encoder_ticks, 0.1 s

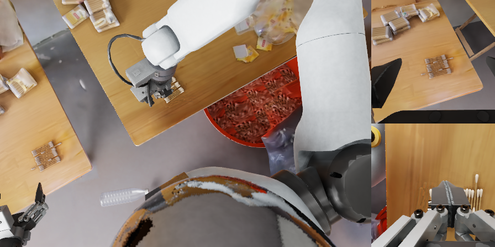R joints -139 -66 66 101 64 -26 -20, 384 -80 54, -2 17 -99, 99 10 -1, 2. L joints 120 -70 -70 -137 -26 27 29, 302 329 202, 80 -22 -55, -27 -96 0, 98. Camera 93 -12 1006, 18 -10 -98, -50 -87 0
469,1293,2801,3196,2781,1752,1824,2,3408,1253,1251,491,1747,2353,2383,98

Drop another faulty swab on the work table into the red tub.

479,1296,2801,3203,2782,1752,1820,0,3408,1253,1251,491,1747,2353,2383,98
